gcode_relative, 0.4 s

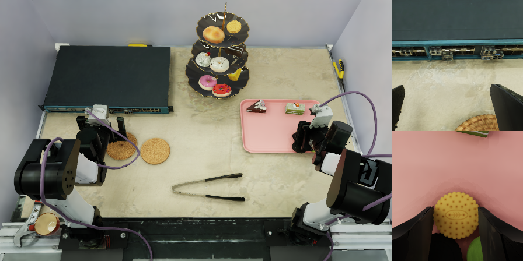R 329 -375 24, 83 10 -54, 12 -99 -1, 45. L 369 299 53, 97 -2 -23, -2 -100 -3, 88. Camera -147 16 954, 47 -2 -88, -2 -100 1

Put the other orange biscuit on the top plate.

T1 G91 G1 X2.1 Y-0.5 Z35.5 A-0.1 B-0.3 C0.0 S36.4
